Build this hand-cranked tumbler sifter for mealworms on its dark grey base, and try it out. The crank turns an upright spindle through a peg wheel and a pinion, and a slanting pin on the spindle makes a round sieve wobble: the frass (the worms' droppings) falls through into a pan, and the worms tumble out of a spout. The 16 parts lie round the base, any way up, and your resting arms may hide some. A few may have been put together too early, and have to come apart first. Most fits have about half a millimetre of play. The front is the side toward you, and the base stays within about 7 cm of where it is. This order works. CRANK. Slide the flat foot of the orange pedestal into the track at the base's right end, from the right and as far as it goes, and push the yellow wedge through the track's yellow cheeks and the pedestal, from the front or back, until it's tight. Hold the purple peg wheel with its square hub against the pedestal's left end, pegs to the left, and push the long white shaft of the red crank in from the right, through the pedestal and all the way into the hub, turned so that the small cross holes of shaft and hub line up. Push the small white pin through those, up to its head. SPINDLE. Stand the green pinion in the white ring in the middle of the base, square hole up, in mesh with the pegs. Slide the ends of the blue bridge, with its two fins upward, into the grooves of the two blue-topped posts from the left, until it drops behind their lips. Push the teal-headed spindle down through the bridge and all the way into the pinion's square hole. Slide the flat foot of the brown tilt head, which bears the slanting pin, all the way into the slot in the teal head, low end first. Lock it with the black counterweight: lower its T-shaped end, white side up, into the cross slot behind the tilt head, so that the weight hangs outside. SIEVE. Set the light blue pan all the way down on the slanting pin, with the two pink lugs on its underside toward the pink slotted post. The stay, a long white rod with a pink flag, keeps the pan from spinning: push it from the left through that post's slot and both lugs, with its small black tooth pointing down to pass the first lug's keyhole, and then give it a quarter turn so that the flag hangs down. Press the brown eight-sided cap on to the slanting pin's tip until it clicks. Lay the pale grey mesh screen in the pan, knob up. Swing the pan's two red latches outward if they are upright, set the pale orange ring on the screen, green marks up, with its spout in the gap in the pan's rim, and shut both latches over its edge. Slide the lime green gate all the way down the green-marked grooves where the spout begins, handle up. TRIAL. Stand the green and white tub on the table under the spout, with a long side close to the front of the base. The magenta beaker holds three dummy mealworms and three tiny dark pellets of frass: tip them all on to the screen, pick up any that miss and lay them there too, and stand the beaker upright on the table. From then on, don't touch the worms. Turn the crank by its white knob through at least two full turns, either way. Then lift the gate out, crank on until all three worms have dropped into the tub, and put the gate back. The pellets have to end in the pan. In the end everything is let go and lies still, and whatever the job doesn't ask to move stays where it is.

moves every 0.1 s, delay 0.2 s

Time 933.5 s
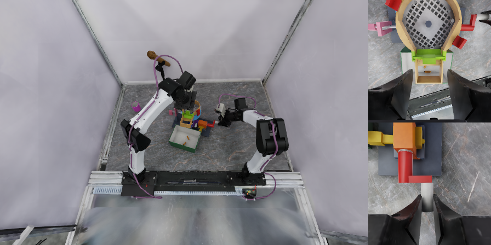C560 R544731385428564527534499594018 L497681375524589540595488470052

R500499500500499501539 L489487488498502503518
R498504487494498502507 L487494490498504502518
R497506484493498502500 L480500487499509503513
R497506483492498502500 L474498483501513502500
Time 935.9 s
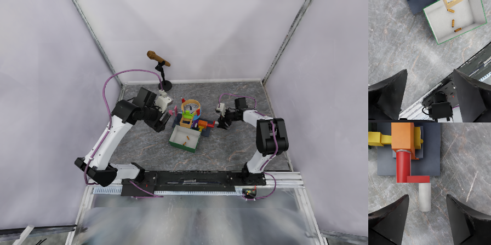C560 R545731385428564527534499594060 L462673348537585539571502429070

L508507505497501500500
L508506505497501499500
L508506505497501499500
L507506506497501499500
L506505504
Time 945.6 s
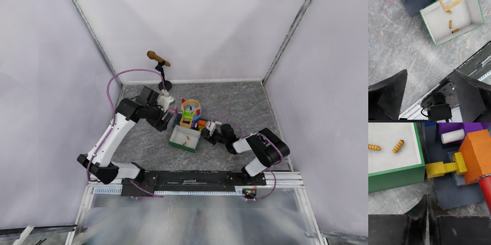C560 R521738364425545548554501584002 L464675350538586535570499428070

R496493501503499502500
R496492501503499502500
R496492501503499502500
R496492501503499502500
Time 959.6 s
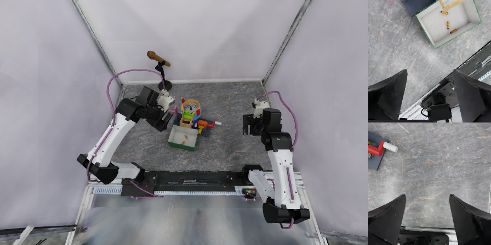C560 R581686351499567574600497504070 L464675350538586535570499428070

hold
hold
R500497501
R500496501
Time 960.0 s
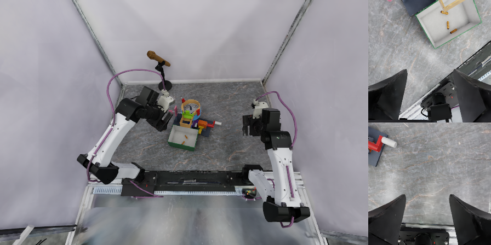C560 R581688350499570571600497504070 L464675350538586535570499428070

R499496501
R499496501
R500497501
hold
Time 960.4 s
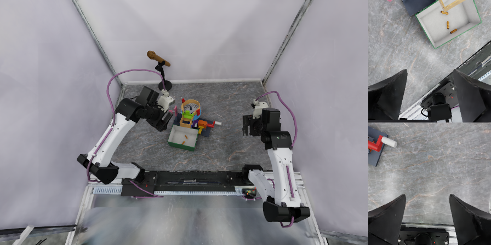C560 R581688350499570571600497504070 L464675350538586535570499428070

hold
hold
hold
hold
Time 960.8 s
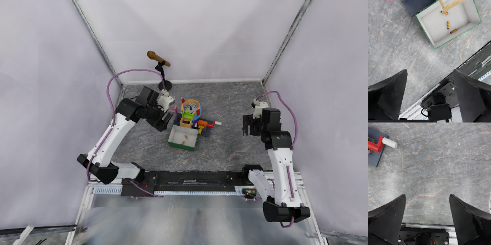C560 R581688350499570572600497504070 L464675350538586535570499428070

hold
hold
hold
hold
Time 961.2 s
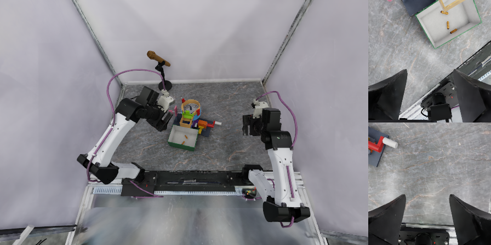C560 R581688350498570572600498505070 L464675350538586535570499428070

hold
hold
hold
hold
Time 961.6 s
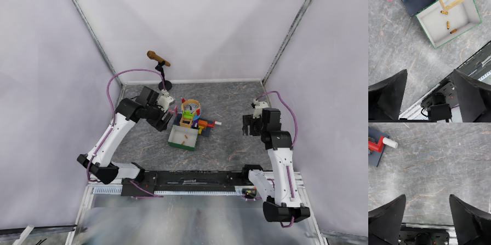C560 R581688350498570572600498505070 L464675350538586535570499428070

hold
hold
hold
hold
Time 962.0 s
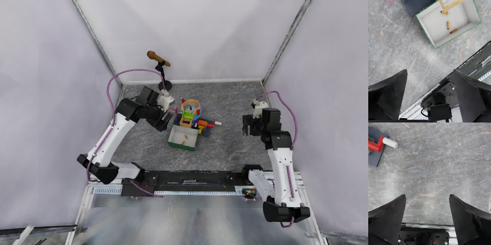C560 R581688350498570572600498505070 L464675350538586535570499428070

done
